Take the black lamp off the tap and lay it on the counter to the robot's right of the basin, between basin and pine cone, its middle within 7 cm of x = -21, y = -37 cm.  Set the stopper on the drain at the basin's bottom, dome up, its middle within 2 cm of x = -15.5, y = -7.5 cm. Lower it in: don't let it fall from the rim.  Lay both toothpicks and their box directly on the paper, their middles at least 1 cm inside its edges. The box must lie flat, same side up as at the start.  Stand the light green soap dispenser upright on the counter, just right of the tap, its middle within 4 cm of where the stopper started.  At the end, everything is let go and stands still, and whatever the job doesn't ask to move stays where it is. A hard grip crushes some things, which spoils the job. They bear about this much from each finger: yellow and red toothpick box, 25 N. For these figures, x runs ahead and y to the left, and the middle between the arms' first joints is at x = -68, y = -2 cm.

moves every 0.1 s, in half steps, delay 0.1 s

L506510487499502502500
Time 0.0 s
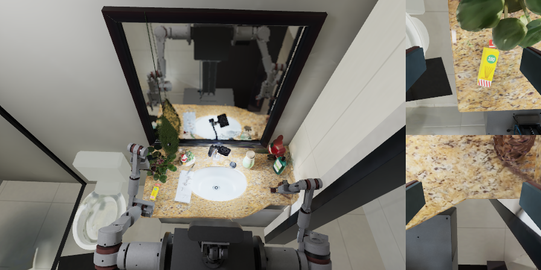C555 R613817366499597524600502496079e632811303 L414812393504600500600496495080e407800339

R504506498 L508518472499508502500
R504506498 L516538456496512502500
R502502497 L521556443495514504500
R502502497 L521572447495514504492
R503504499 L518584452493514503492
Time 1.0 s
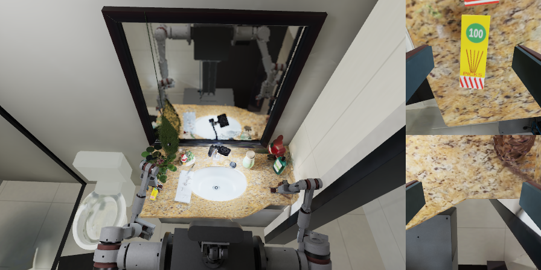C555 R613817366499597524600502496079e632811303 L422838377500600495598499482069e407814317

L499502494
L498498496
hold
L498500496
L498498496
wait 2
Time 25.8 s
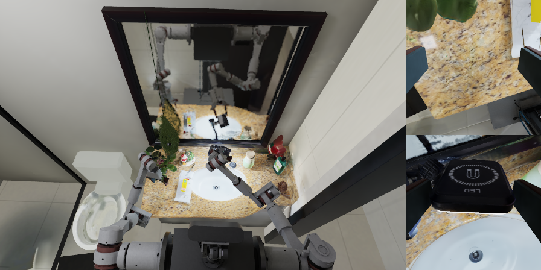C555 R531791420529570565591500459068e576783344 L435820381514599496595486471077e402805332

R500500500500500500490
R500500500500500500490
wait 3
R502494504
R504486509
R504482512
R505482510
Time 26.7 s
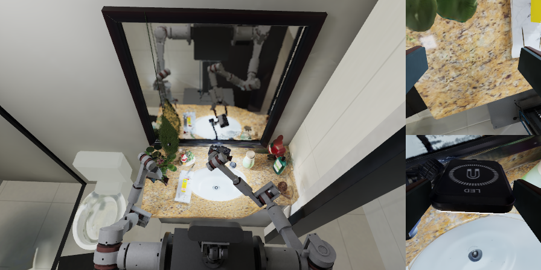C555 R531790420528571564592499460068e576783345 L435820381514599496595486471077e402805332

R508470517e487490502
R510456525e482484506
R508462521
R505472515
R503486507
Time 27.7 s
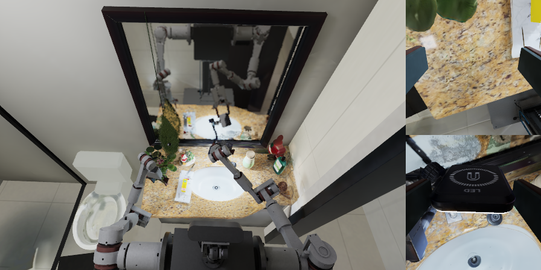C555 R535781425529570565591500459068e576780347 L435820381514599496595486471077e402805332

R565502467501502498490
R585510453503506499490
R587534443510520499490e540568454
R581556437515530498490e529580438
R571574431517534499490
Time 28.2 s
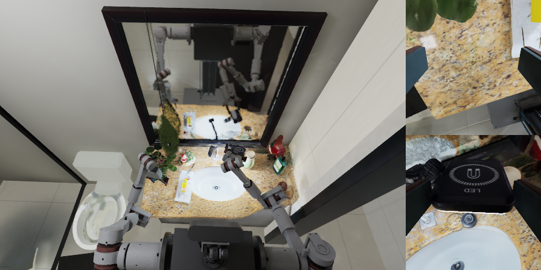C555 R555786412538566565586502448068e586791340 L435820381514599496595486471077e402805332

R569580430518538497490
R569580430519538495490
R569578430519536495490
R568580427518536497490
R567580429518538497490
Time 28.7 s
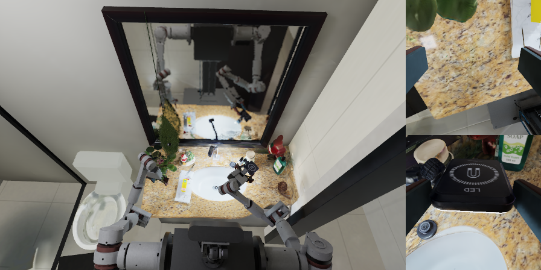C555 R574807394562552558561515422068e594808322 L435820381514599496595486471077e402805332

R566582430517536496490
R566582435517534496490
R557586453511524497490
R549590469506516499490
R537578483503508499490
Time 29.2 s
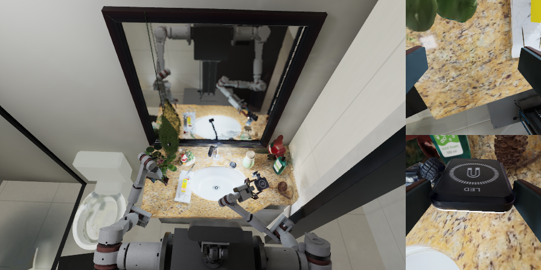C555 R591829380578544545537526411068e601817305 L435820381514599496595486471077e402805332

R525562494
R514544497
R507532497
R503516499498500499514
R501504498498500499511
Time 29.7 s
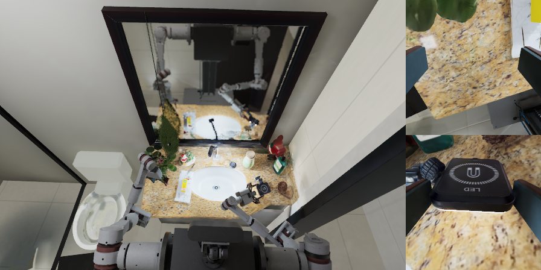C555 R594840379578543545537527411069e604819299 L435820381514599496595486471077e402805332

R500500500500500500508
hold
hold
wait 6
R497482498
R491462495
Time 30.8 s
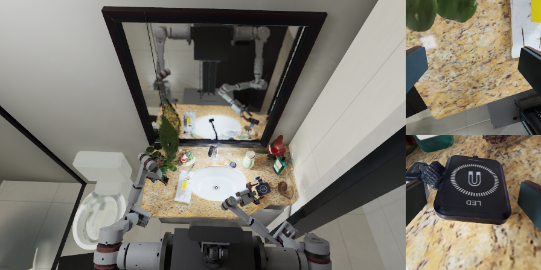C555 R594839378578544545537525411077e603819301 L435820381514599496595486471077e402805332

R476452509496500507500
R463448522493500512500
R438458551484498526500
R419470575477498538500
R418478584476500539500
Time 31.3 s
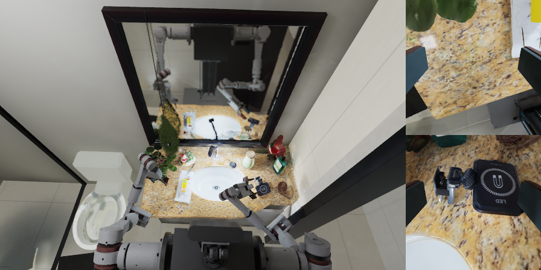C555 R584829385571558540535520408077e595814310 L435820381514599496595486471077e402805332

R420488585475498541500
R424504585475498541500
R431516586474498538500
R438532586474500538500
R442542587474500538500
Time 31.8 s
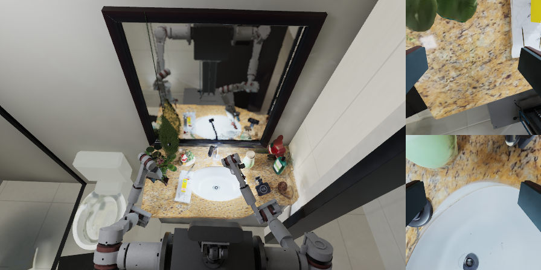C555 R564831409542588522531509405077e578799329 L435820381514599496595486471077e402805332

R453540572478498531500e493430566
R462532561482498526500e501434559
R478522543487500518500
R484512526491500511500
R493504512497500505500
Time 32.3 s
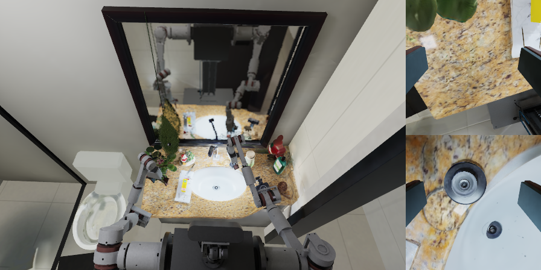C555 R553841426518598505531500405077e575783344 L435820381514599496595486471077e402805332

hold
hold
hold
hold
R502516501500500500492
R505532503500500500492
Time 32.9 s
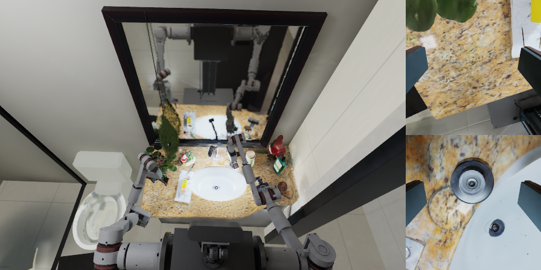C555 R553841427517598506531501405076e575782345 L435820381514599496595486471077e402805332

R506534501498500499487
R506530499500500500492
R503516499500500500484
R501504498500500500484
R500500500500500500484
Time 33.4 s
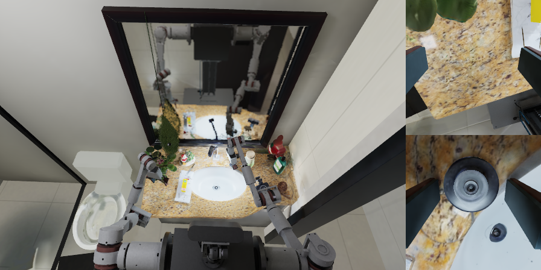C555 R553847427517598506531500405054e575783344 L435820381514599496595486471077e402805332

R500500500500500500484
R500500500500500500484
R500500500500500500484
R500500500500500500492
R500500500500500500492
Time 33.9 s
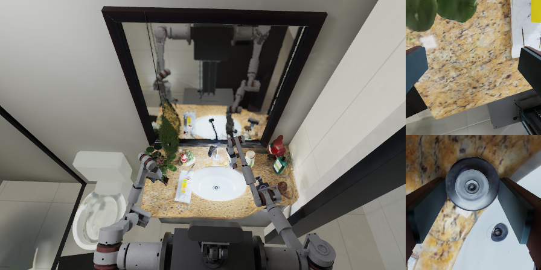C555 R552847427516598506531501405047e575783344 L435820381514599496595486471077e402805332

R500484500500500500492
R500470500
R501470503
R499474502
R500486500
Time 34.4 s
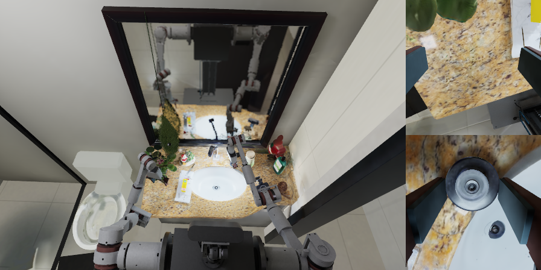C555 R553843426517598506531500405047e575782344 L435820381514599496595486471077e402805332

R499496502
hold
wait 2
R483498485500488500490
R468498471500476500490
R441502450500460500490
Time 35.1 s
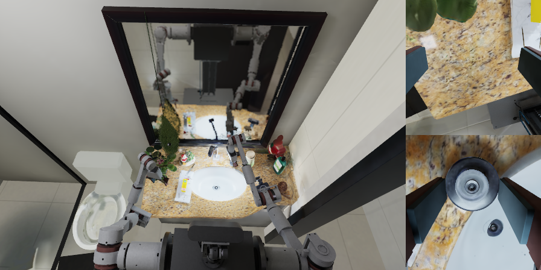C555 R551840426516598507537501407047e575783343 L435820381514599496595486471077e402805332

R420504432500446500490
R420516432500448500490
R428530437500452500490
R444558449500464500490e508536465
R457580462500476500490e513532471
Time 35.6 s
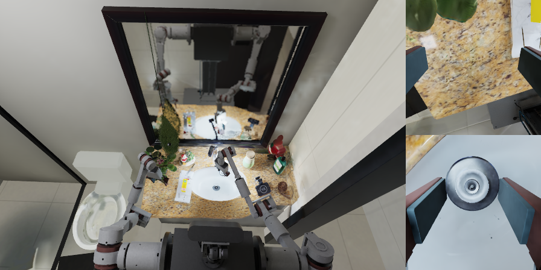C555 R529847408510598514577501436047e571795331 L435820381514599496595486471077e402805332

R477602476498488499490
R485622486498496499490
R490616489
R493606489
R495580490e505504496
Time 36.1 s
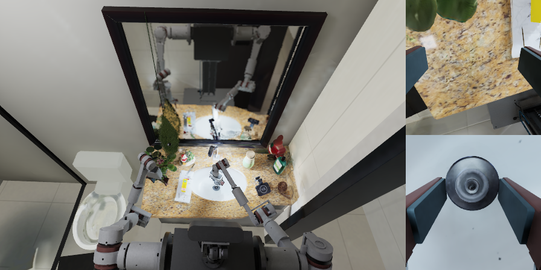C555 R525876405510598515580501440047e572801325 L435820381514599496595486471077e402805332

R495556492e507500504
R501538498
R501526498
R501514498500500500514
R501504498500500500513
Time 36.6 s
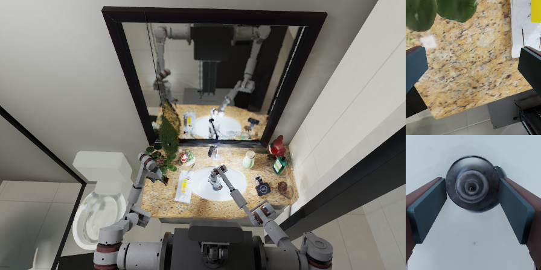C555 R524886403510599514579500439048e571801325 L435820381514599496595486471077e402805332

R500500500500500500509
hold
hold
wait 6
R500480500
R500460500
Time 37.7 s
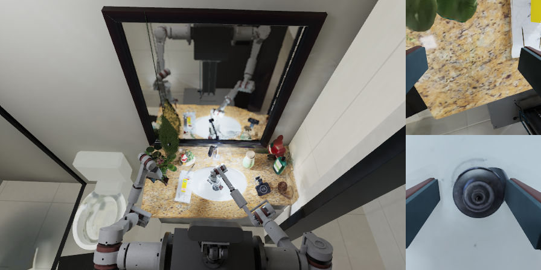C555 R524885403510599514580500440059e571801325 L435820381514599496595486471077e402805332

R502428504
R505402503503498499500
R514388508509494496509
R523382509511492493509e533494523
R533386511515494491514e537490527
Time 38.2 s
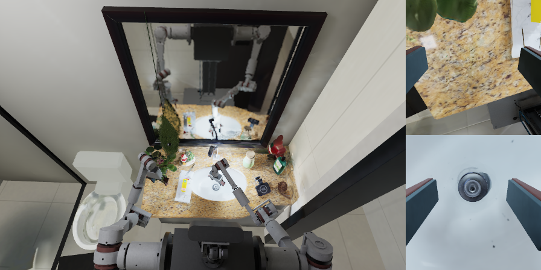C555 R526862403512598517582500442064e575801326 L435820381514599496595486471077e402805332

R542390516520496486509
R553400521523502481508
R563408527527506479500
R574416532530510474500
R584422535534514472500
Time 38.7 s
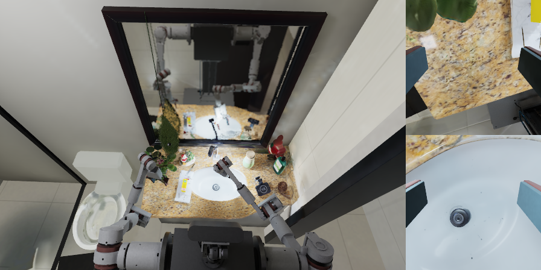C555 R541835408529589536581498441076e583798332 L435820381514599496595486471077e402805332

R589426535537516471500
R590430537539518467500
R579440532532516470500
R566450526526514476500
R545466518518508485500
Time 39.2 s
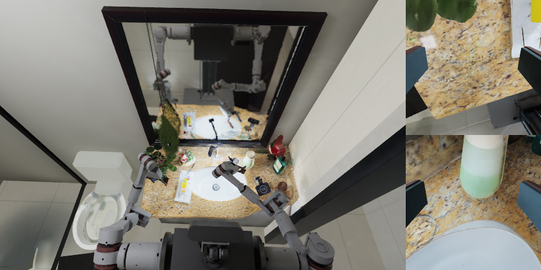C555 R565815418559559555569499427077e591796337 L435820381514599496595486471077e402805332

R528478512511504490500
R515490507506504494500e495508492
Re492510490
R499502497
hold
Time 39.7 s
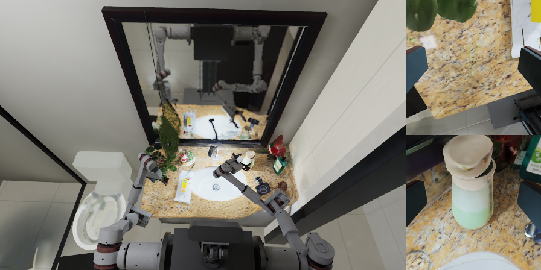C555 R570811420564552556566500425077e593796337 L435820381514599496595486471077e402805332

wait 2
R515512514
R529526525
R543534533
R550540540
R542532531
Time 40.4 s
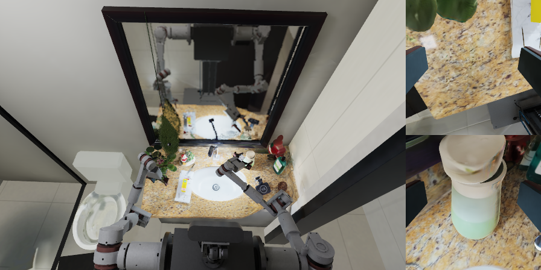C555 R576817426563552557567500426077e596797337 L435820381514599496595486471077e402805332

R530522521e510512487
R514512511500500500492e502510489
R503506499499500502492
R501500498500500500484
R501500498500500500484
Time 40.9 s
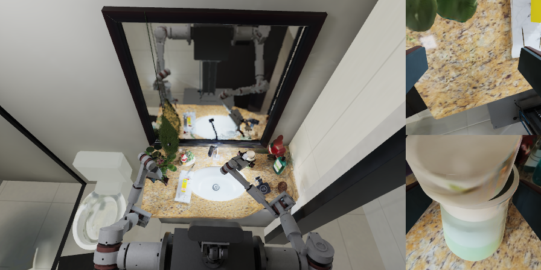C555 R581821430563552557567500425068e599798335 L435820381514599496595486471077e402805332

R500500500500500500484
R500498500500500500484
R500500500500500500492
R500500500500500500492
R500488500500500500492
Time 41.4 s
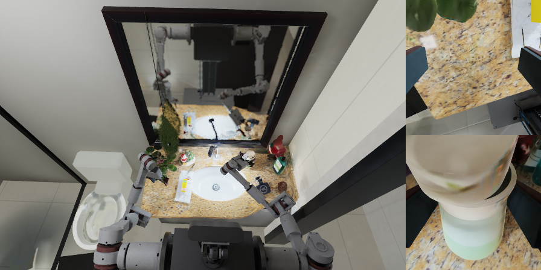C555 R581821430563552557567500425057e599798335 L435820381514599496595486471077e402805332

R502478501
R500476500
R499480502
R499488502
R500496500e494504494
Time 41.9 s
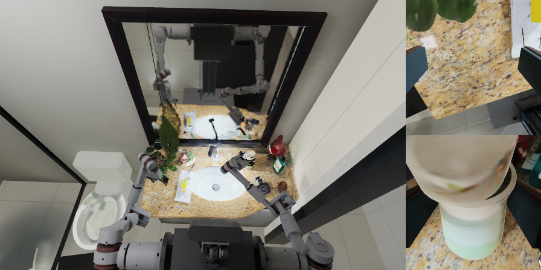C555 R581818429563553556567499426057e599797336 L435820381514599496595486471077e402805332

Re494506494
hold
hold
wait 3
R482500503500492500490
R464500506500484500490
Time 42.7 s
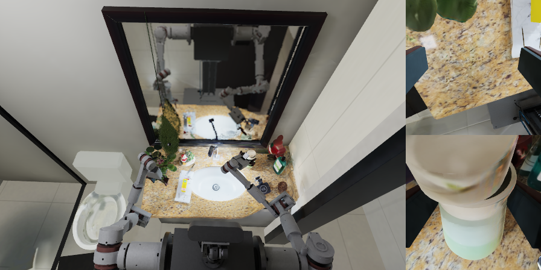C555 R581818429563553557567499426057e599798335 L435820381514599496595486471077e402805332

R436500508500470500490
R416502512500460500490
R422504509500464500490
R432504508500470500490
R456510506500482500490
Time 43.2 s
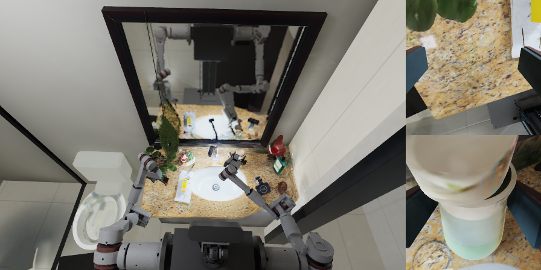C555 R561818432543553573586500450057e600800333 L435820381514599496595486471077e402805332

R475516503500490500490e492512486
R483520501e489512487
R489526498
R496514500500500500522
R498504499500500500522
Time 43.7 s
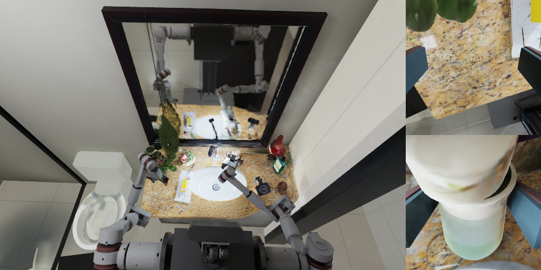C555 R556821434538552576590500456060e599802331 L435820381514599496595486471077e402805332

R498502499500500500517
hold
hold
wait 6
R494490487
R488482474
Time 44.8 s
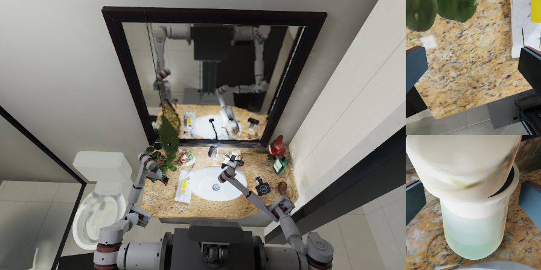C555 R556821433538553576590500456078e598802331 L435820381514599496595486471077e402805332

R477468458
R470458442
R467460442
R469464448
R478472463
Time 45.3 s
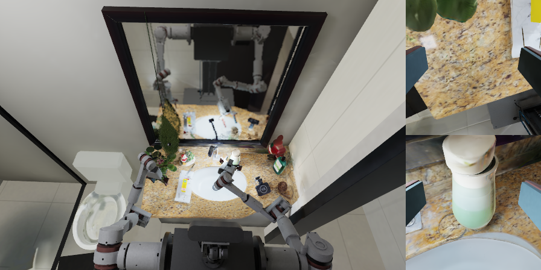C555 R550812420538553576590500455078e595802330 L435820381514599496595486471077e402805332

R486482477
R492492490
R497498498
hold
hold
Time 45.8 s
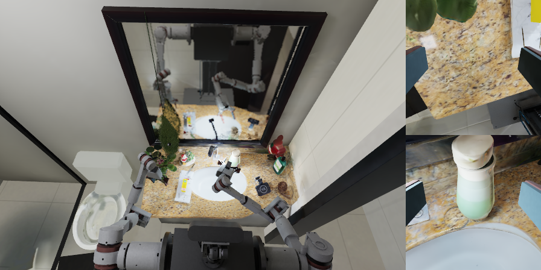C555 R547809416537553577590501456078e592802330 L435820381514599496595486471077e402805332

hold
hold
hold
hold
hold
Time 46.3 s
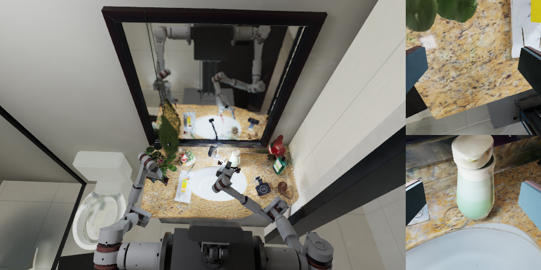C555 R547809416537552577590501456078e592802330 L435820381514599496595486471077e402805332

hold
hold
hold
hold
hold
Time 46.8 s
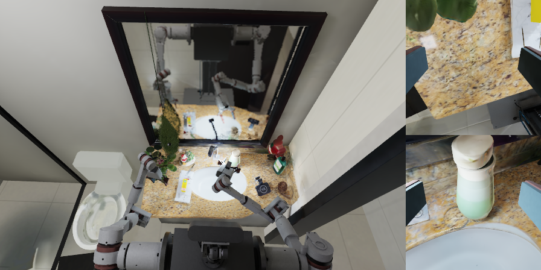C555 R547809416537552577590501456078e592802330 L435820381514599496595486471077e402805332

done
